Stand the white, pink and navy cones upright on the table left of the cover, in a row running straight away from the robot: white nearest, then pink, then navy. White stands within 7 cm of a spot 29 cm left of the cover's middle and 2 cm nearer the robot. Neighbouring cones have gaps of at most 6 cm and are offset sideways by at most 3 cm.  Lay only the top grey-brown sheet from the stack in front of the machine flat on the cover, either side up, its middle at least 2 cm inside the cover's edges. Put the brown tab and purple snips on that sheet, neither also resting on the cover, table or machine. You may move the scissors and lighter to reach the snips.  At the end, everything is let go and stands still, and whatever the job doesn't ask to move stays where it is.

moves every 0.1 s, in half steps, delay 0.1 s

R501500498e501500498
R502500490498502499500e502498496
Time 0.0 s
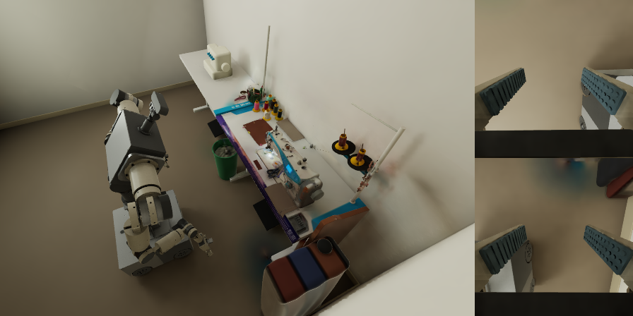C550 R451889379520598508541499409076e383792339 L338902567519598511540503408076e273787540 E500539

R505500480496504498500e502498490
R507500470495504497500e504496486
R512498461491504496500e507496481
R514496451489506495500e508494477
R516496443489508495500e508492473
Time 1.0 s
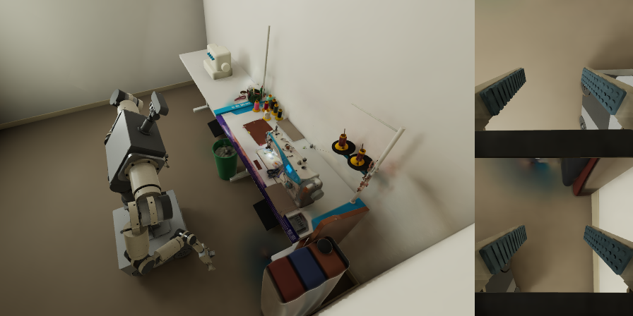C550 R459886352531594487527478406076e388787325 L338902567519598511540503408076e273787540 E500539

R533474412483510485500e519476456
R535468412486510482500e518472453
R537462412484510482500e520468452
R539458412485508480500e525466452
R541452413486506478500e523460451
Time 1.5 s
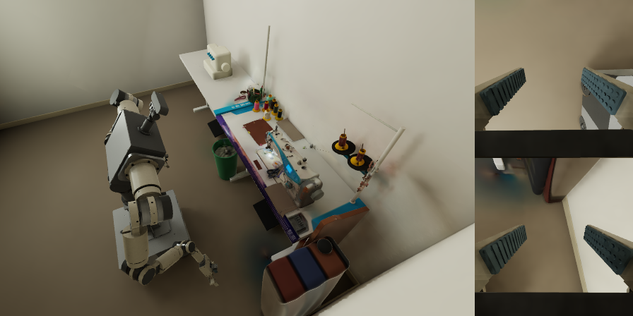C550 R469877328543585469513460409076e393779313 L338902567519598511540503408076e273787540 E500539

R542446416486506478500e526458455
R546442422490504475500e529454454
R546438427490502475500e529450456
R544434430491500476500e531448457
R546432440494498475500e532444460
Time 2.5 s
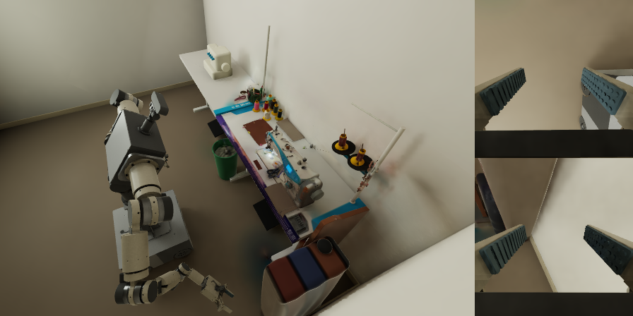C550 R494841293577551461490450414076e411750291 L338902567519598511540503408076e273787541 E500539

R537432482506486483500e539430483
R532434489507484486500e541430488
R529436494509482486500e542430496
R526442497509482491500e542432500
R521446501510482494500e540432504
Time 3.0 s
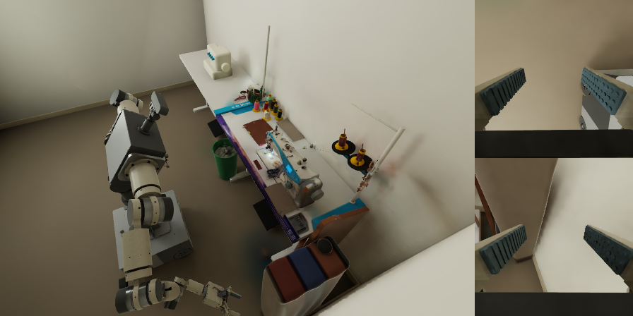C550 R504823289589540477495458409076e422731288 L338902567519598511540503408076e273787541 E500539

R520448505511482496500e540432510
R514452507511484501500e540432514
R510456507512484503500e540434519
R509458509513484506500e538438522
R507458508512486508500e539438525
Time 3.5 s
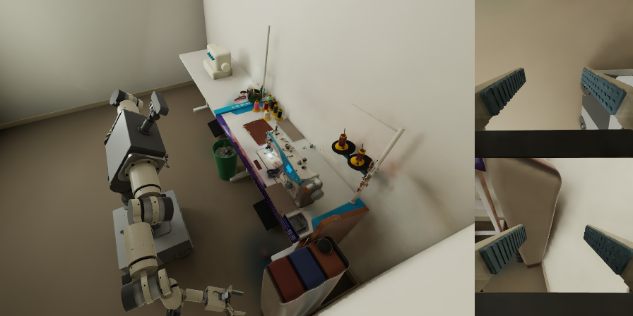C550 R508810291591542496510469405076e433713292 L338902567519598511540503408076e273787541 E500539

R500466509510486511500e537444529
R498470508511488514500e536448532
R497470505511490514500e535450534
R494472504508492515500e531456537
R492474503508494517500e530456539
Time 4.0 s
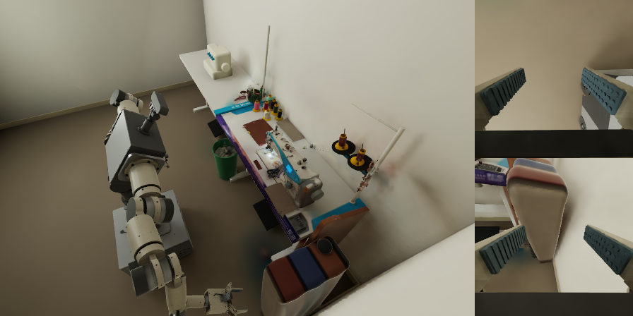C550 R507800293585552512524483404076e443698300 L338902567519598511540503408076e273787541 E500539

R492474503508496517500e528460540
R491474500505496518500e525462541
R490476498503498517500e523466540
R493476497503500517500e521470539
R490478498503500517500e520472538
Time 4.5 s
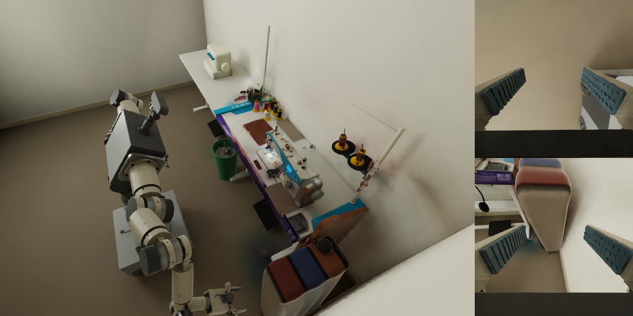C550 R505793293575564517529493404076e450687311 L338902567519598511540503408076e273787541 E500539

R490478498502502514500e518476537
R493480497500504513500e515478534
R493480497500502513500e513480533
R493482497501502512500e512484530
R495484496499504511500e510486527
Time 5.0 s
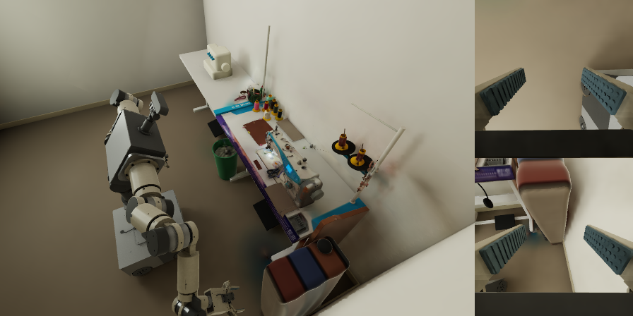C550 R502788292565574517527498404076e454681320 L338902567519598511540503408076e273787541 E500539

R495486497500504509500e509488524
R496488498499502506500e507492519
R496492498499502506500e504494515
R496494498e504496511
R498496499e502498505
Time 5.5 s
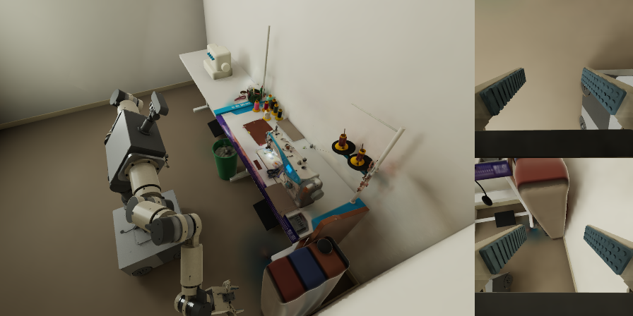C550 R501785292560578515525500403076e456679326 L338902567519598511540503408076e273787541 E500539

Re501498503
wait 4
L502500505502502501500e499500502
L502496523505508498500e498500510
L507490545511514496500e492498521
L510486567517522497500e492498531
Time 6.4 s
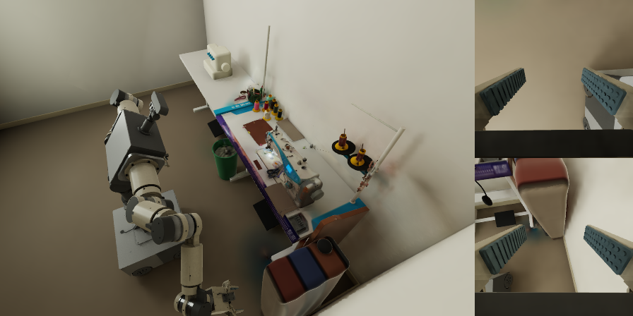C550 R501784291560578515524500403076e456678326 L339901571521597513536505407076e273786543 E500539

L516480587522530495500e490496540
L522470603529536496500e488494549
L531458617532544498500e490492559
L539446627537550497500e491488566
L550434632542556496500e490484573
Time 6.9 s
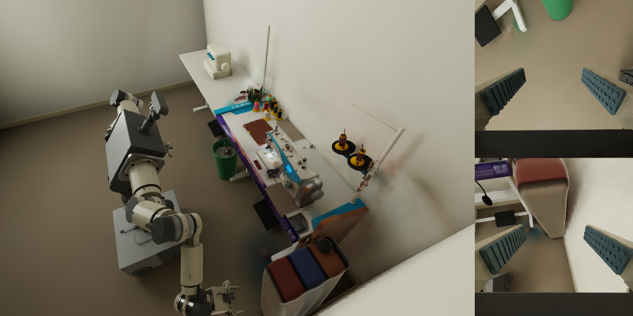C550 R501784291560578515524500403076e457678326 L346892598532590529502530405076e270784556 E500539

L562420631546562497500e494478579
L573404630550566502500e499474586
L584390622556570502500e502468589
L594378606558574503500e506460591
L599370589563578508500e512454592
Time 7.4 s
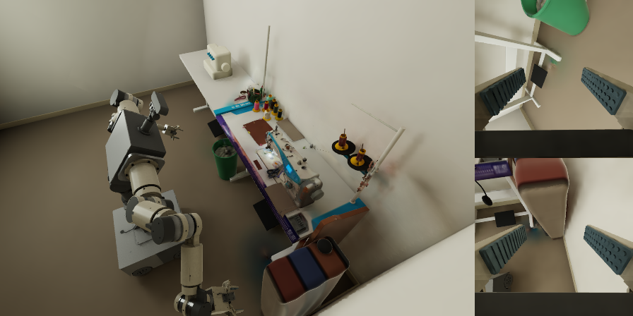C550 R501784291560578515524500403076e457678326 L366866633556572540451568446076e269777579 E500539

L606360570567582508500e518448593
L607358546570582511500e523440593
L606358524574584513500e531434588
L604362500574586511500e537430582
L594372483578584513500e542426575
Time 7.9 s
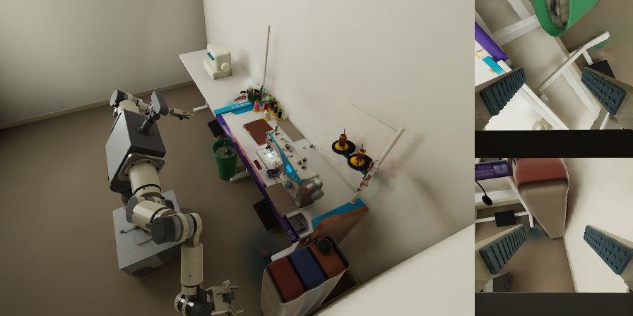C550 R501784291560578515524500403076e457678326 L396827645580555526440565547076e276760604 E500539

L586380463579586515500e548416571
L573394448578586517500e552414562
L561404445579584515500e557412553
L549418439581586516500e559408543
L535430439579584515500e562408534
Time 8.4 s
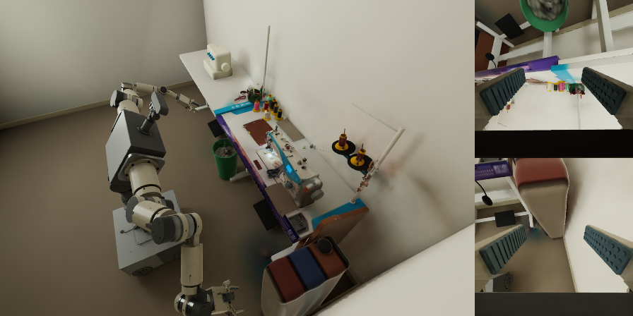C550 R501784291560578515524500403076e457678326 L416797633581558498506495600076e290737621 E500539

L524442440576582516500e563410526
L513456444575580520500e565414517
L506458454573576519500e565412508
L502458463568574519500e560416500
L497462470566570520500e562420492
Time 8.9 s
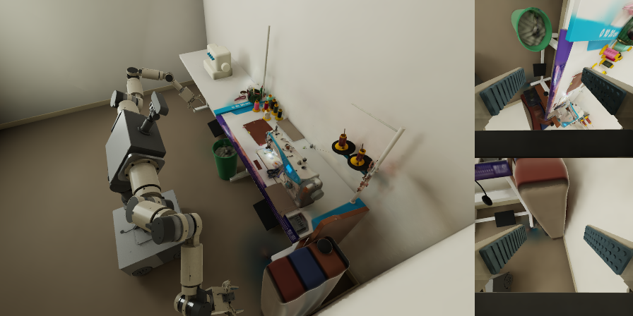C550 R501784291560578515524500403076e456678326 L421783617562578490574446540076e307713626 E500539

L492468479561566520500e555428486
L493468486557562520500e553432481
L494468490553556519500e549438477
L492468494549552519500e545446475
L495470497544546519500e543452474
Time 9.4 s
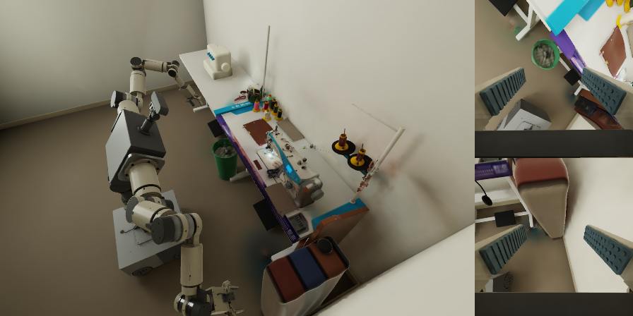C550 R501784291560578515524500403076e456678326 L418774613543590506584463461076e322694621 E500539

L496472500540538519500e539458474
L496472500533532515500e531466477
L498476499527528513500e523472480
L500482500522522510500e519478483
L500486500514516507500e512486488
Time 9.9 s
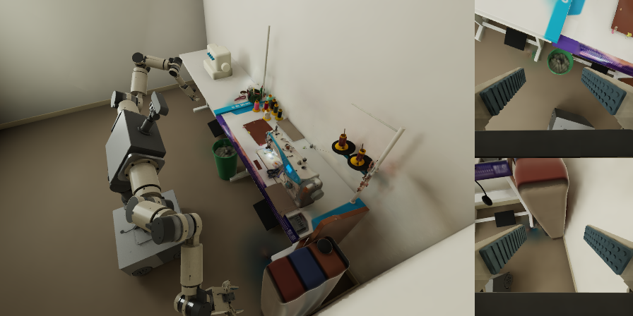C550 R501784291560578515524500403076e456678326 L417767613533591524569494428076e331684615 E500539

L500492500509508504500e507492494
Le504498497
hold
hold
hold
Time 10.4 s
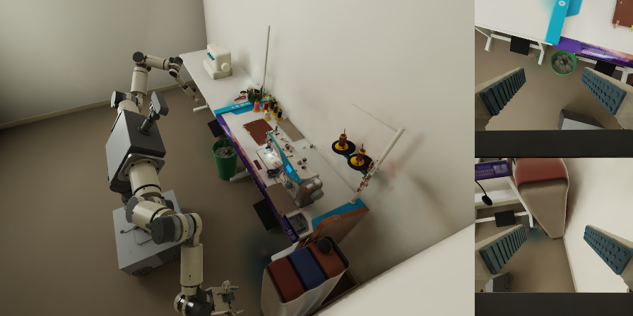C550 R501784291560578515524500403076e457678326 L417766613532591528565500424076e333682614 E500539

hold
B503504501
B507507502
B510511503
B513513504
B514514505
B514514506
B514514506
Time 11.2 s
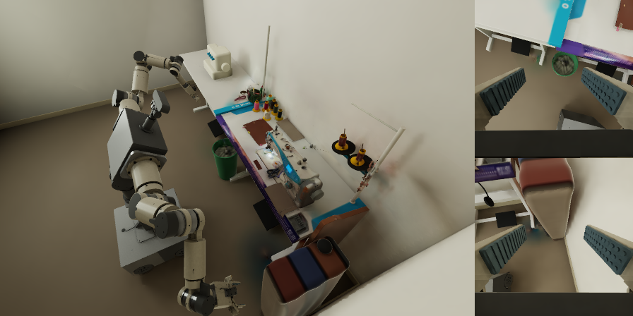C550 R503784297560578515525500403076e459678331 L417766618532591528565500424076e333682618 E500539

B514514505
B513514505
B513514505
B513514505
B514515505
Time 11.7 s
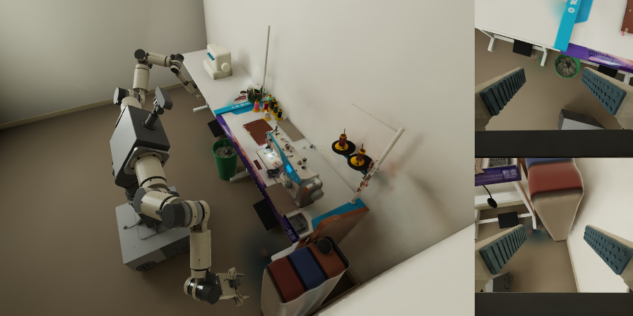C550 R507784305560578516526500404076e462678339 L417766624532591528566500425076e332682624 E500539

B514515505
B514515505
B514514505
B514514505
B514514505
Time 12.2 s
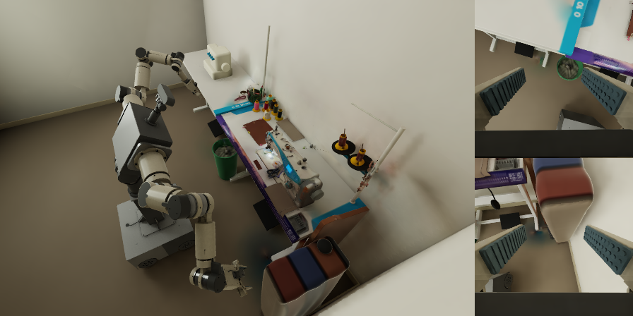C550 R511784313560578517527500404076e465678346 L416766632531591529567500426076e332682630 E500539

B514514505
B514514505
B514514505
B513514505
B513514505
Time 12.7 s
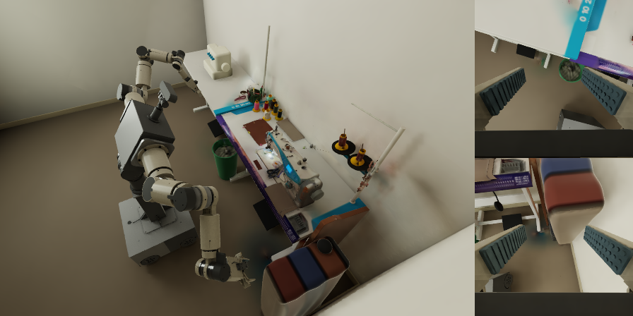C550 R514784321559578518528500404076e468678354 L416766638531591529568500427076e332682636 E500539

B513514505
B514514505
B514514505
B514515505
B514515505
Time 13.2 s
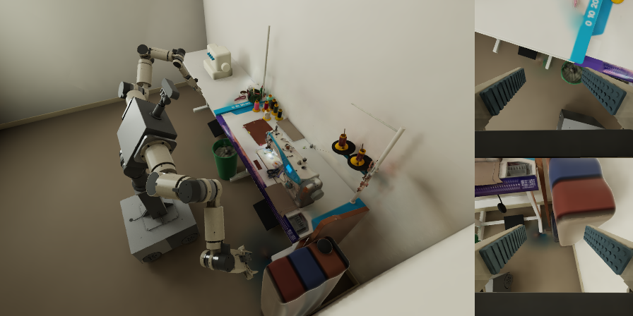C550 R517784329559578518530500404076e471678361 L416766645531591529569500427076e332682642 E500539

B514515505
B514514505
B514514505
B514514505
B514514506
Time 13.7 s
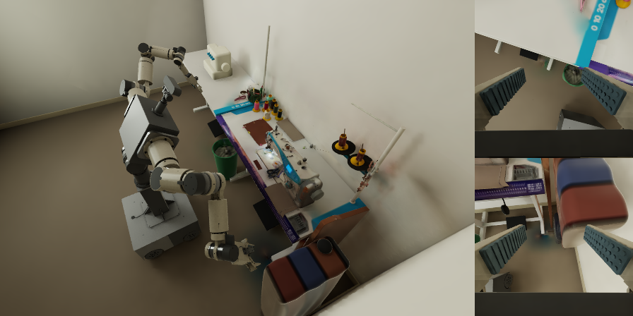C550 R521784337559578519531500405076e474678369 L415766652530591530570500428076e331682648 E500539

B514514505
B513514505
B513514505
B513514505
B514514505
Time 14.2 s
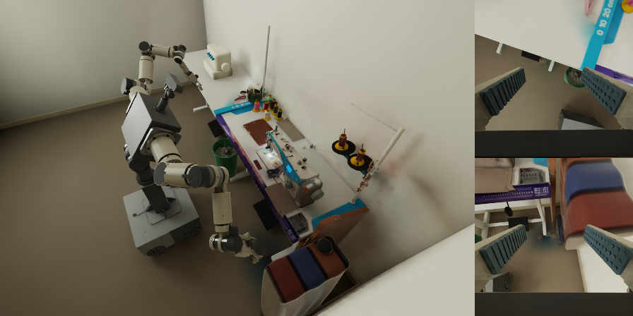C550 R524784345559578520532500405076e477678376 L415766659530591530570500429076e331682654 E500539

B514514505
B514514505
B514514505
B514514505
B514514505
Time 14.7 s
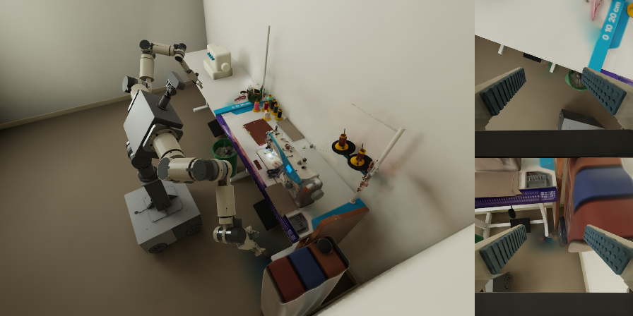C550 R527784354559578520533500406076e479678384 L414766666530591530571500430076e330682660 E500539

B514515505
B514515506
B514515505
B514514505
B514514505
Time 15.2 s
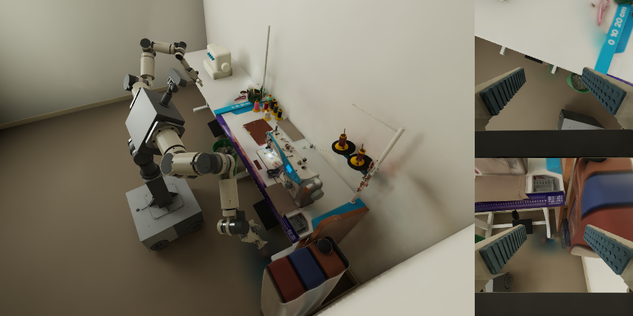C550 R530784362558578521534500406076e482678392 L414766673529591531572500431076e330682666 E500539

B513514505
B513514505
B513514505
B514514506
B514514505
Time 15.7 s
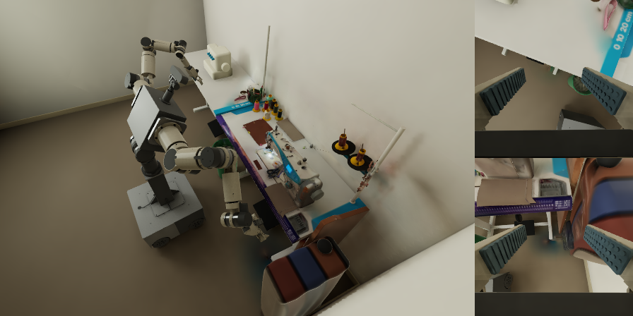C550 R532784370558578522535500406076e484678400 L413766680529591531573500432076e329682672 E500539

B514514505
B514514505
B514514505
B514514505
B514514505
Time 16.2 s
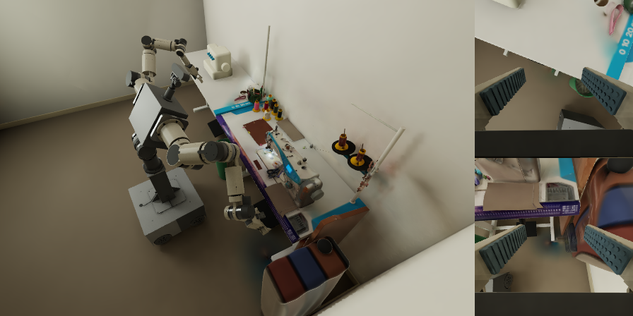C550 R535784379558578522536500407076e487678407 L412766687529591531574500432076e328682678 E500539

B514514505
B514514505
B514514505
B514514505
B514514505
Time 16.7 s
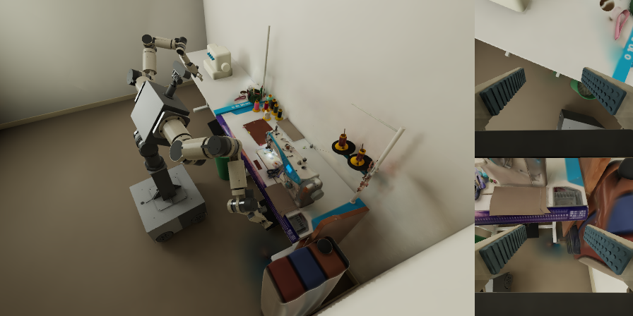C550 R538784387558578523537500407076e489678415 L411766694528591532574500433076e327682683 E500539

B514514505
B514514505
B513514506
B513514505
B513514505
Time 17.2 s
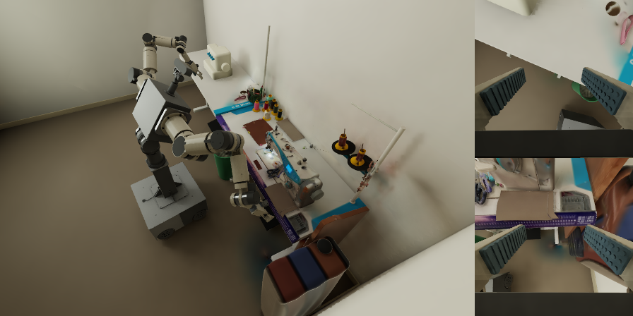C550 R541784395557578524538500408076e491678423 L410766701528591532575500434076e326682689 E500539

B514514505
B514514505
B514515505
B514515505
B514514505
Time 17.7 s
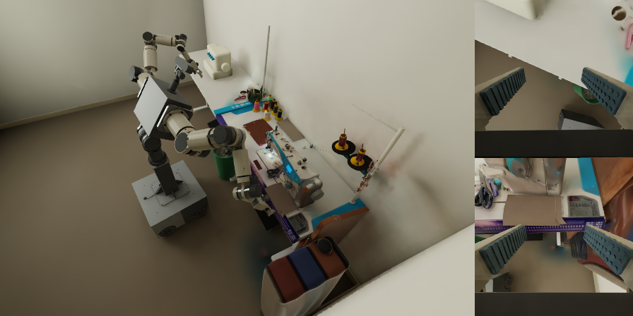C550 R543784404557578524539500408076e493678431 L409766708527591532576500435076e325682695 E500539

B514514506
B514514505
B514514505
B514514505
B514514505
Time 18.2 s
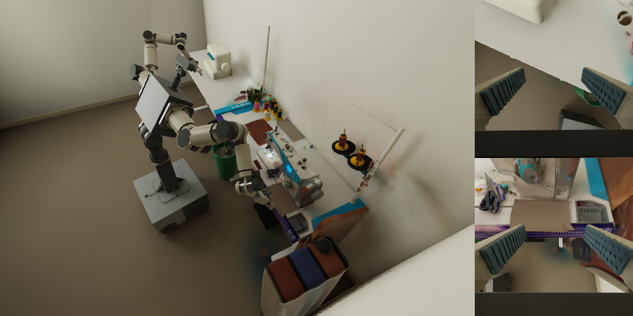C550 R545784412557578525541500409076e495678439 L408766715527591533577500436076e324682701 E500539

B514514505
B510511504
B507507503
B504504501
hold
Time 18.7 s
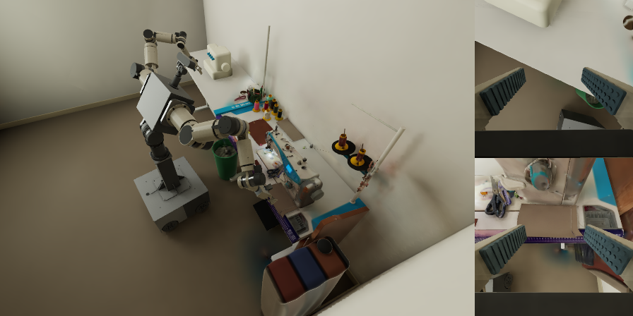C550 R547784419556578526542500409076e497678445 L406766720527591533577500437076e323682706 E498540

hold
E271541
E271541
E317515
E387501
